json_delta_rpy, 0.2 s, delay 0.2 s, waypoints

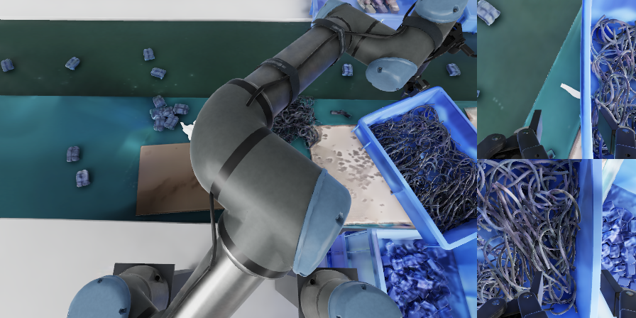R 222 -637 150, 0 0 -100, -91 -41 0, 56. L 570 -457 152, 14 -31 -94, -90 -44 1, 56. Camera 91 -14 769, 37 1 -93, 2 -100 -1

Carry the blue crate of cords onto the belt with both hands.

{"right": {"position": {"x": -27.6, "y": -18.6, "z": -18.0}, "rotation": {"roll": 0.1, "pitch": 0.2, "yaw": -0.4}}, "left": {"position": {"x": -15.1, "y": -44.3, "z": -22.0}, "rotation": {"roll": 0.1, "pitch": -0.3, "yaw": -1.3}}}
